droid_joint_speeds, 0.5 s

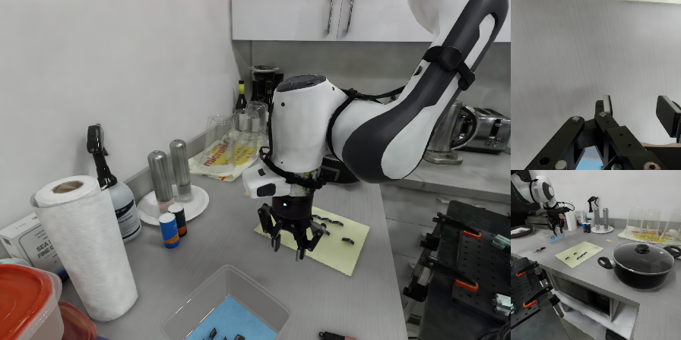R joints 8 25 25 -127 -25 147 -45, 443 308 103, 0 -3 -100, -99 -14 0, 48. Camera 259 645 495, 56 -69 -47, -77 -63 1

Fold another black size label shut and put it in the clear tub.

[-0.24, -0.09, -0.06, -0.22, -0.01, 0.16, -0.25, 0.46]
